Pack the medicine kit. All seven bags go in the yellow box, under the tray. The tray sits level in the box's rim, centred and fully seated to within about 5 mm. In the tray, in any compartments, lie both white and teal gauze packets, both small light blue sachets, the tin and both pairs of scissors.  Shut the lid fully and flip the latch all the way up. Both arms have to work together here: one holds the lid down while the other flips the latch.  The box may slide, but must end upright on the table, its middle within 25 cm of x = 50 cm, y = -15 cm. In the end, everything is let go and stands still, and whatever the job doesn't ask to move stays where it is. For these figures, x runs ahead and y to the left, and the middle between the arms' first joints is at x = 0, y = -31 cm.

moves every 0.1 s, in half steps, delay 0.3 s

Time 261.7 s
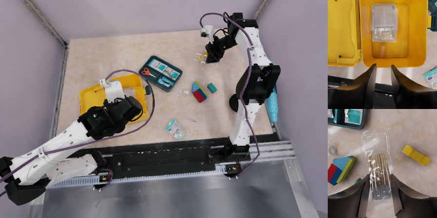C571 R546680381439578518541511591040 L447665307482571568597501524027

R417420489522530504490 L424504466499500488540
R414414491524530506490 L430504472501504484524
R414416491523530508490 L437504479504506480519
R415418489521532508490 L443504486504510476508
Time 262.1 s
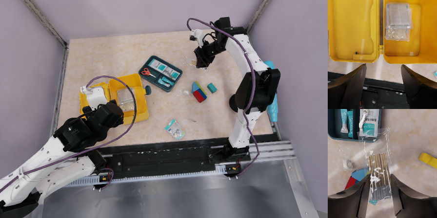C571 R534679374442579521550513586040 L434664301483570570596497527068

R417418489521532510490 L456498499508514471500
R415418487521532510490 L469494510512520469500
R417418488521532510490 L481490519519530467500
R415416487521532512490 L492484527525536466500
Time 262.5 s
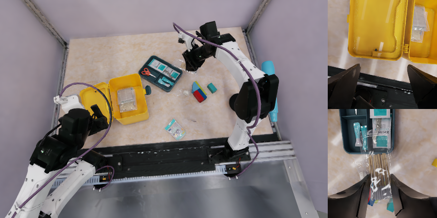C571 R520677368446579527558512581040 L418664295483570569593487535090

R415416487523532512490 L495480534531540466500
R417416486521534514490 L497480540535542467500
R417416484521534514490 L497486538535538467500
R417414484521534516490 L496490532535532467500
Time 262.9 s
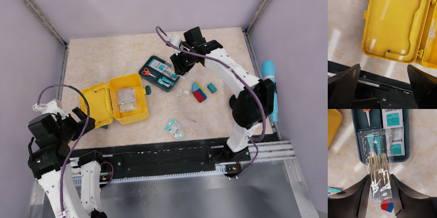C571 R507675362449580533565510575040 L407666293488572569586474543090

R417412486523534516490 L496490528535528469500
R415408487523534518490 L496494524533522468500
R411404489523534518490 L494500522533518468500
R408402493525534520490 L494504520533514466500
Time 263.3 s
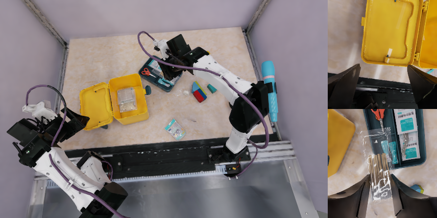C571 R495674355454580538572509569040 L402667296504567575583456535090

R408412493521536520490 L495508518533510466500
R413432487515536515490 L497510518533506466500
R415438485513536515490 L497512518533504468500
R417438482513536513490 L499514516532502470500
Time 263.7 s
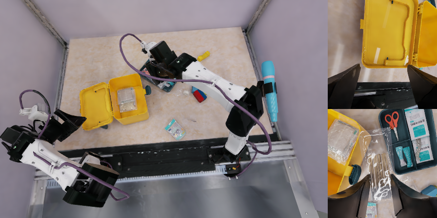C571 R481668348456577546578508562040 L399671297517560578576441529090

R419434478513534515490 L497516518532500470500
R419430478513534515490 L495520518532498470500
R421432478513534515490 L493524517532496472500
R427436478513536513490 L491524517534492475500
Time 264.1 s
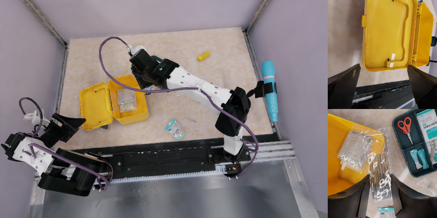C571 R467667343460576551584508553040 L398677297528552581563427525090

R438440477511534511490 L491522517532492478500
R457446483511530511490 L489510517531492484500
R475460490511528509490 L484494519527492494500
R490472497509526509490 L485484517524492500500
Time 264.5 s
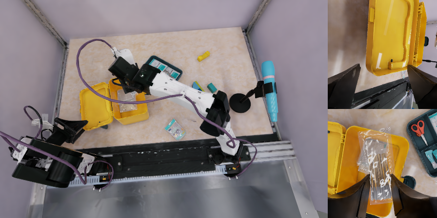C571 R453664337464574557589509545040 L399685297536542583549416522090

R490474503511526511490 L487478515522490502500
R488472503513522513490 L489478513520492500500
R486466503513520515490 L489478513518490497500
R484460503513516515490 L489478513518492497500
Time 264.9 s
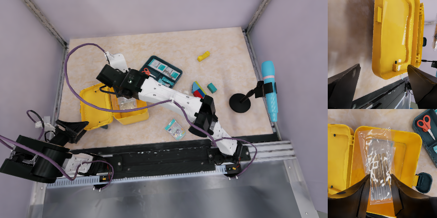C571 R448666334470574560593508537040 L399688297537537585546413518090

R484464505513516515490 L491480511516492495500
R481468507513516513490 L495484510512494497500
R480466504513514513490 L497488508508496497500
R482458505513512515490 L500492504
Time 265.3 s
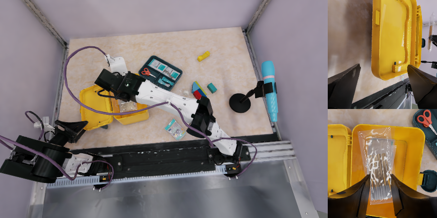C571 R447669333473574561594508532040 L398687298536534587546413515090

R488450505513510515490 L500496502
R491444509515510515490
R493444511515510515490
R493444510513508513490
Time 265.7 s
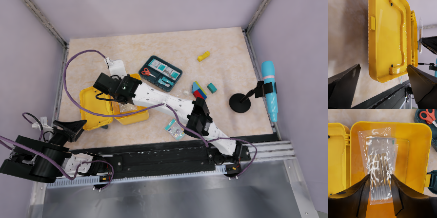C571 R445672332475574562595508529039 L397686299534529589545411512090

R491444509513508515490
R491444507513506515490
R492448505511504513490
R494452506507504513490
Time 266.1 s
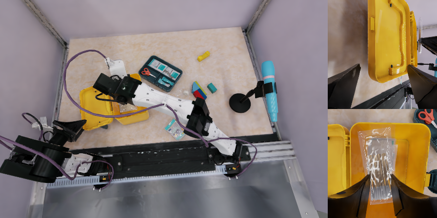C571 R445672333476574563596507528039 L397685299534529590545411512090

R498458504505502510490
R502466504503502508490
R504482500
hold
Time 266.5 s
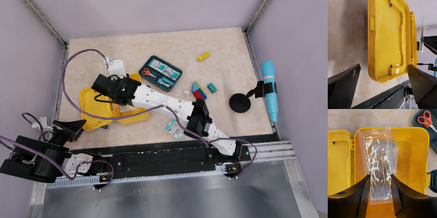C571 R444669333475570567596510526039 L397685299534529590544411512090

R502514500
R500522498496498494490
R500522498496498494490
R500520498496498494490
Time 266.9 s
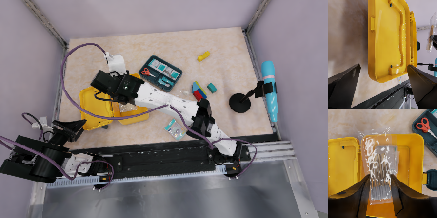C571 R444663334472567569596514525039 L397685299534529590544411512090

R500520498496498494490
R500520498496498494490
R500520498496498496490
R500520500
R500516500
R500514500
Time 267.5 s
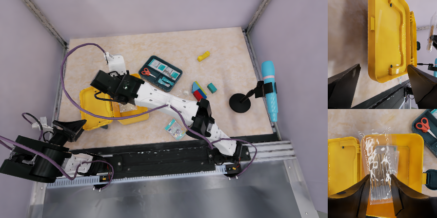C571 R444663334473567569596513525039 L397685299534529589544411512090

R500512500
R502506500
hold
hold
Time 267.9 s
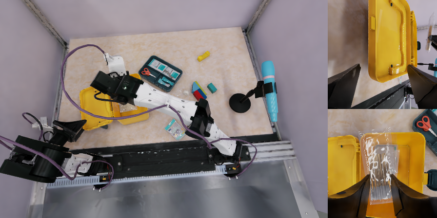C571 R444665333473568568596513525039 L397686299534529589544411513090

hold
R504528500498500494490
R504558500495502488490
R504578502491502483490
R502590504491502483490
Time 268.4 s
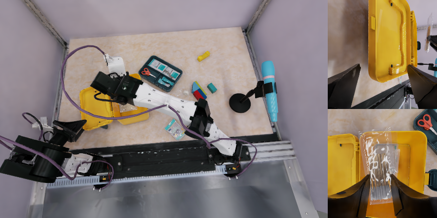C571 R444666333473569567596512526039 L397686299534530589544411513090

R504598502489502481490
R504586502491504483490
R506582504493504487490
R506580506495506492490
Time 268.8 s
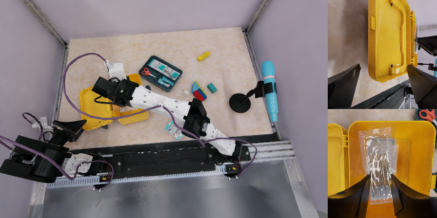C571 R444677332479574564596505526039 L397686299534530589544411513090

R503550508496506498514
R497524510500506502511
R493508511502506506510
R493502510502504506500
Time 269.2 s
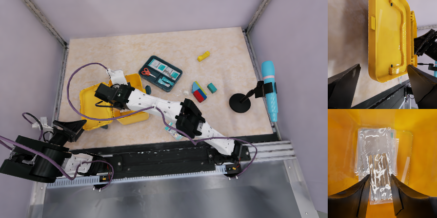C571 R446690331486578561596496526039 L397686299534530589544411513090

R493500510502504506500
R495502508502504504500
R497502508500504504500
R500502506
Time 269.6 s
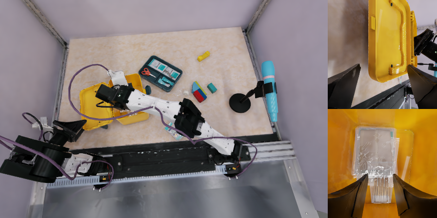C571 R446692332487578561597496526050 L397686299534530589544411513090

R500458504503502508500
R498414502509500517500
R498372500512500523500
R496328498518500529500
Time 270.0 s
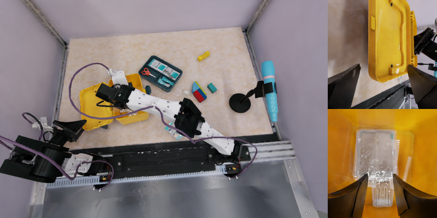C571 R445692333486578561597498524050 L397686299534530589544411513090

R494338500516500529500
R496328500516498529500
R502328502516496529500
R514330497510482525500
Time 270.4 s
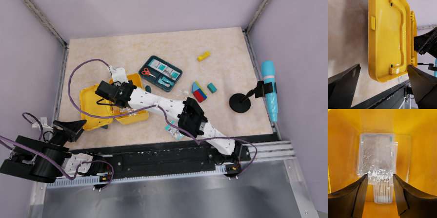C571 R445684333482576563597503524050 L397686299534530589544411513090

R519360493507482517500
R525356488505470514500
R549400490494466500500
R573440486485462483500
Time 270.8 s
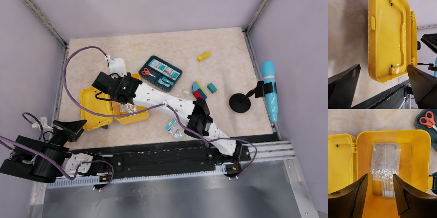C571 R444667334472570566596514526050 L397686299534530589544411513090

R594470483482462477500
R600488478482460477500
R595492469483462481500
R591488469487460487500
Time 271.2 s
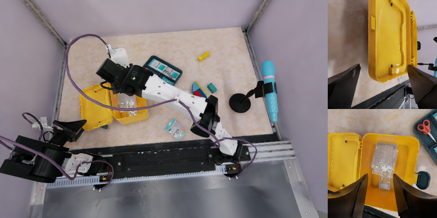C571 R449658335465573559592515536050 L397686299534530589544411513090

R582488474490460493500
R582494476490460493500
R577494484492460497500
R573494490494460498500
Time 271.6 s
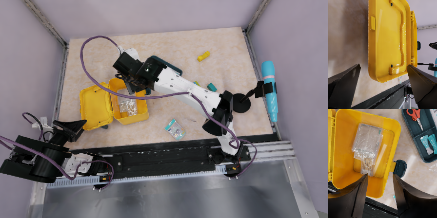C571 R465662333468583546588508547050 L397686299534530589544411513090

R573496490496460498500
R571500493496460498500
R570504497496458496500
R570506501496458496500
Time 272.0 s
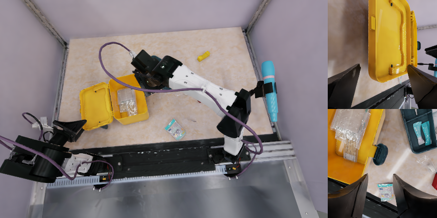C571 R479667332469589534582507557050 L397686299534530589544411513090

R569512509496458494500
R569516513496456494500
R567516515496456494500
R565520519497456492500
